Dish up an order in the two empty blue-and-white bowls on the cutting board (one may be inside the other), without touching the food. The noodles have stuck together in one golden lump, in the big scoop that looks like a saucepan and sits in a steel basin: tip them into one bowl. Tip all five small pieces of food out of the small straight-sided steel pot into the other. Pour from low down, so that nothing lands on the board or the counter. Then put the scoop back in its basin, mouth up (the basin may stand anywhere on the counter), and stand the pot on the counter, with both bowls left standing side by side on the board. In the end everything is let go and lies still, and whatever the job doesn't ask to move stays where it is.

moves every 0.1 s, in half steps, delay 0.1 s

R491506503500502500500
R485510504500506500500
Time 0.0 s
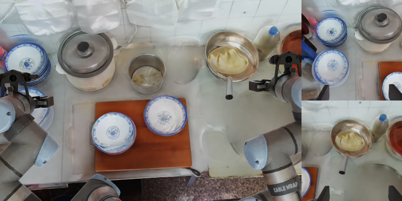C568 R587769378498587549600499506087 L403769361494588548600502508087

R466524511502514498500
R447536516502520498500
R419556524505530497492
R396570531505538497492
R373586537507548497487
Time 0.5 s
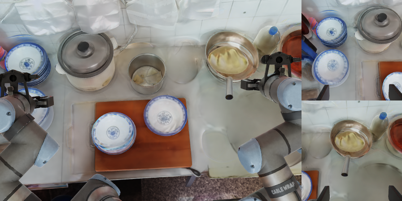C568 R579774381503586550600499496087 L403769361494588548600502508087

R354598542509554495487
R341608546509560495484
R331614549509562493489
R324618550511564494485
R320620549511566494488
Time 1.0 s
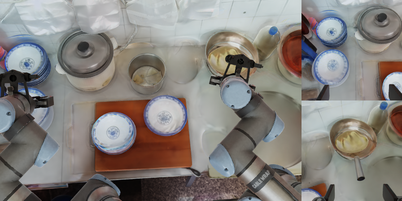C568 R557790388520585549594497467072 L403769361494588548600502508087

R318620551511566494485
R316620551511566496489
R316622551511566496485
R316624551511568496489
R316626551511568494485
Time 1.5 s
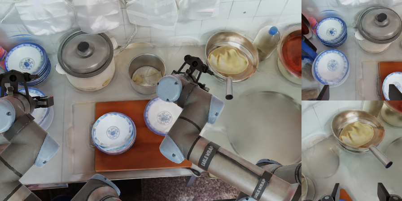C568 R529808395539581543577497436057 L403769361494588548600502508087

R316626553509568493489
R320624549509566493485
R324622550509564493489
R344610543509558495488
R360598539507552495492
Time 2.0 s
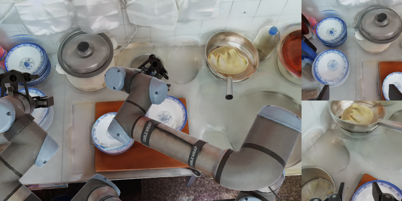C568 R502826403554578531551498414044 L403769361494588548600502508087

R392578530507540497492
R418560522504530499500
R445538514502520498500
R467524507502512498500
R481512503500506500500
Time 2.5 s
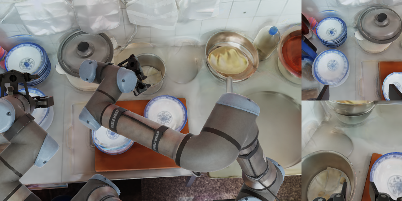C568 R489836407560577522535500406036 L403769361494588548600502508087

R492506501
R496504501
R498502500
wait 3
R504510503
R509520505
R523548512
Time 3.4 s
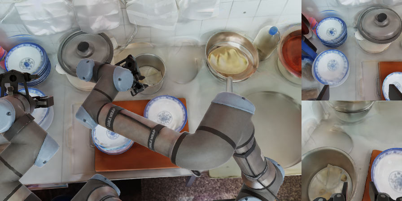C568 R487837407560577522534500406036 L403769361494588548600502508087

R536574516
R546592519
R551600522
R548592519
R544580517
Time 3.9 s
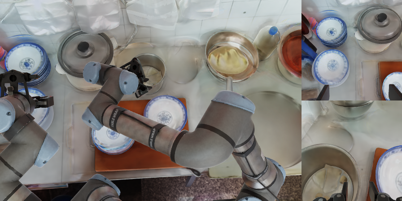C568 R493849410560577522534500406036 L403769361494588548600502508087

R535562511500500498464
R529546508500500498464
R519530505500500498464
R514518504
R508510501500500500471
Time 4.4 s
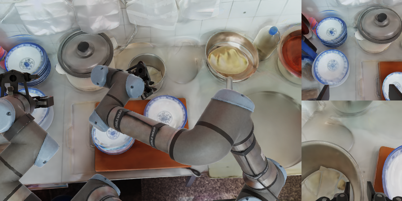C568 R497856411560577522533500406014 L403769361494588548600502508087

R506506501500500500486
R504504501500500500492
R504502499498500500492
R506496499498500498493
R506488499
R506460499
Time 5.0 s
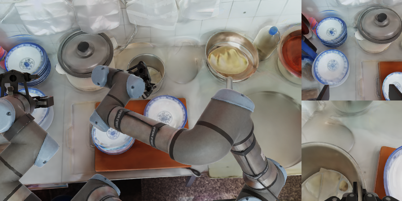C568 R497856412560577522533500406007 L403769361494588548600502508087

R504430499
R502394500
R502368500
R502374500
R502388500
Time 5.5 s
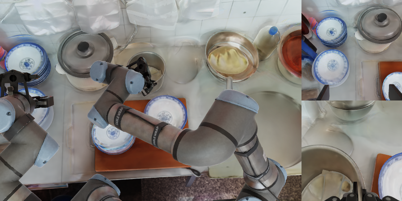C568 R497844411561576521533499406007 L403769361494588548600502508087

R502422500
R502448500
R502470500
R502482500
R502488500
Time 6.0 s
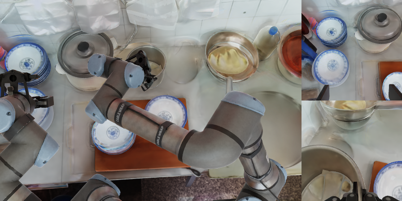C568 R497835411561576521533499406007 L403769361494588548600502508087

R502492500
R500494500
R500496500
hold
hold
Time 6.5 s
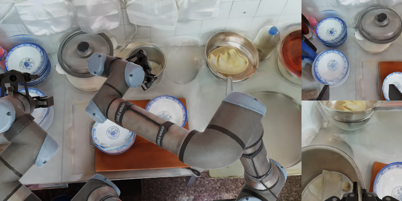C568 R498834411561576521533500406007 L403769361494588548600502508087

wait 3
R495498491497500504493
R489496480495498507493
R477488454488498514493
R465480428483498522493
R446470393473498530493
R430462364466498539493
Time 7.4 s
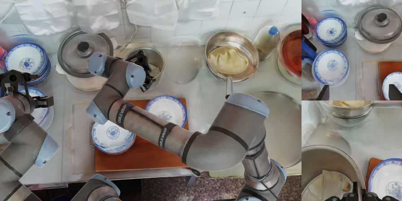C568 R495832406556581518534497406007 L403769361494588548600502508087

R414456333457496546493
R403452311451496553493
R394454294447494559493
R389458285444494560493
R386470278444494562493
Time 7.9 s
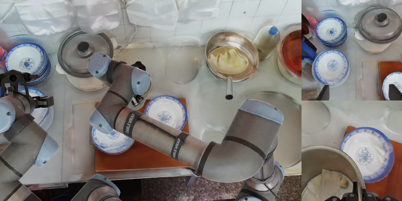C568 R481826379532595497538484409007 L403769361494588548600502508087

R385478276442494562493
R390488283444496560493
R395496290447496559493
R407500316452496551493
R420502338459496546493
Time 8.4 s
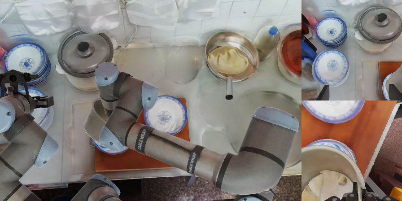C568 R464824347502595470547473416007 L403769361494588548600502508087

R438502375468496536493
R454502404476498527493
R471502437483498518493
R484502461490500511493
R491502478493500505493
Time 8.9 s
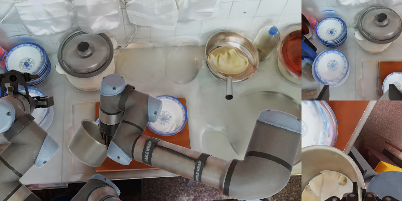C568 R457824332488590457553469421007 L403769361494588548600502508087

R496500487
R497500493
R499500496
hold
hold
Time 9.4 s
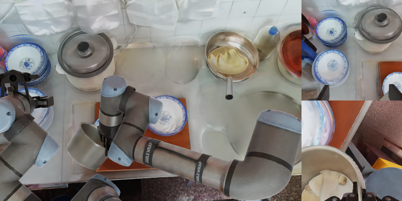C568 R456824331487589456553469421007 L403769361494588548600502508087

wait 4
R503504505497500504493
R505506507493500507493
R512512514481500517493
R519516523472500526493
R525522532458500536493
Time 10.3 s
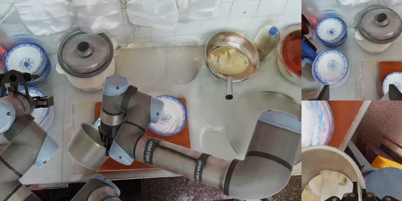C568 R457825331484586451554467423007 L403769361494588548600502508087

R532526539451500543493
R535526546446500546493
R539524548446500548493
R537516546448500547493
R536512544451502543493
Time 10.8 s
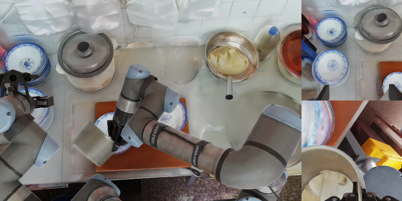C568 R462829337468565431563460433007 L403769361494588548600502508087

R532506541455502540493
R528502539460502536493
R527500536462502535493
R525498536465502533493
R525500536465502533493
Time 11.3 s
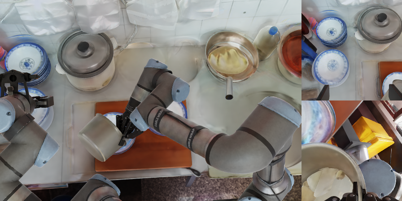C568 R467830342457540419571459442007 L403769361494588548600502508087

R525500536465502533493
R523502534467502529493
R521502532469502528493
R516502527476502523493
R513500522481502517493
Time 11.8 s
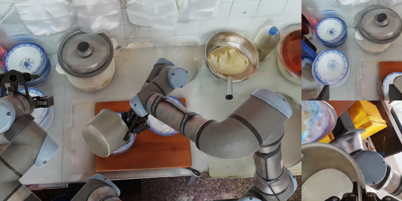C568 R470831347453519414577460449007 L403769361494588548600502508087

R508500515488502512493
R504498511493502507493
R503498507495500505493
R501498504
R501498504
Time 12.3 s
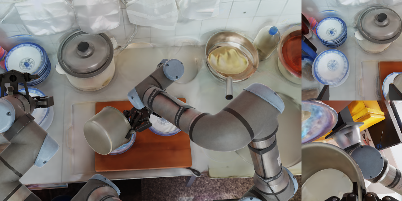C568 R471831348451512413578461451007 L403769361494588548600502508087

hold
hold
hold
hold
hold
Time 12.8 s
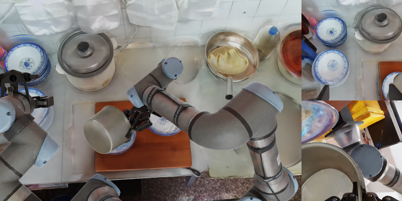C568 R471831349451511413579462451007 L403769361494588548600502508087

hold
R499500496503500496493
R497498493505500495493
R492492489509500491493
R489488482516500488493
R482480475523500481493
R475476468530498474493
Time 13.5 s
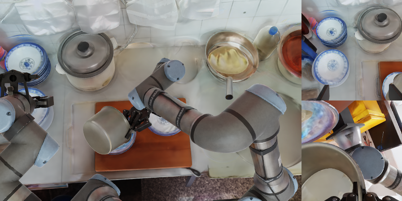C568 R470830348452517414577461449007 L403769361494588548600502508087

R473470467539498468493
R470466469547498461493
R481466491556500454493
R490466511561502447493
R511472550566504441493
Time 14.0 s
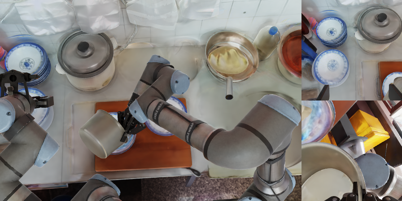C568 R467826344460545420570459442007 L403769361494588548600502508087

R528476581570506438493
R544478612573506434493
R554480634575506433493
R563484645575506433493
R568486652575506431493
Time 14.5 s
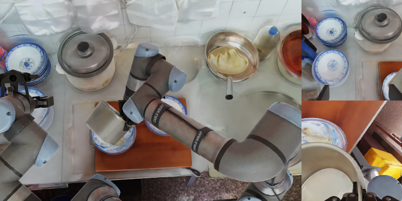C568 R473824358481581445555462425007 L403769361494588548600502508087

R571494655575506431493
R573502657573506430493
R573516657573506430493
R573526657573506430493
R571534657573506430493
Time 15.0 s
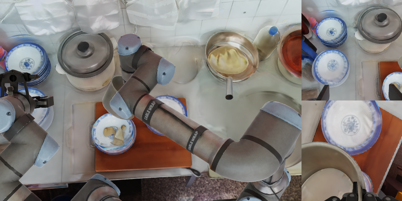C568 R484825382513597480541477412007 L403769361494588548600502508087

R571538657573504430493
R567548646569504434493
R560554635564504437493
R550570611555502448493
R541584591545502458493
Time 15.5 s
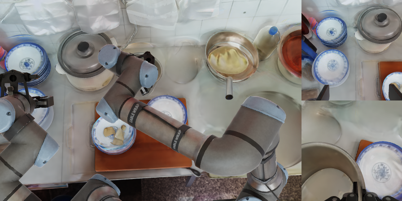C568 R494832404546588513533497406007 L403769361494588548600502508087

R527598563531500470493
R518610539519500481493
R511608522512500488493
R507604509505500493493
R504586503
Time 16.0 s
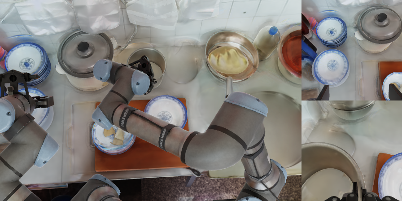C568 R497847412556579524533506406007 L403769361494588548600502508087

R502568500
R500548498
R500534498
R500522498500500500529
R500516498500500500529
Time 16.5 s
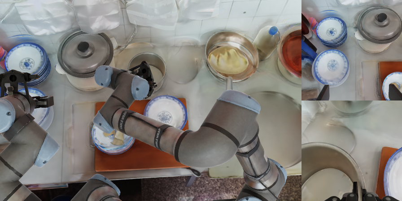C568 R498855412557579525533506406007 L403769361494588548600502508087

R500512498500500500529
R500508498500500500529
R500506498500500500526
R500504498498500498510
R501504496
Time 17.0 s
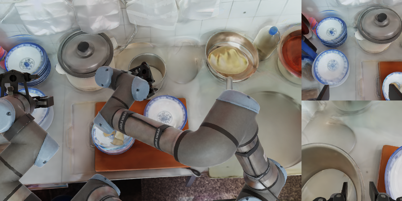C568 R497856412556579525533507406036 L403769361494588548600502508087

R501504496
R500502498
hold
hold
hold
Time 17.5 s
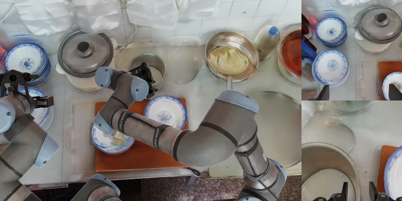C568 R498857412557578524533505406036 L403769361494588548600502508087

hold
R496490499
R492482497
R485464494502500502500
R479448491502502502500
R489430494505510509500
R499420496508520513500
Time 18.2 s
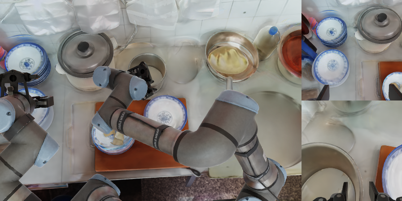C568 R496853411557579524532506406036 L403769361494588548600502508087

R529422507513534520500
R556426517516548527500
R592438530521562536500
R617448540524572540500
R635456545526580544495
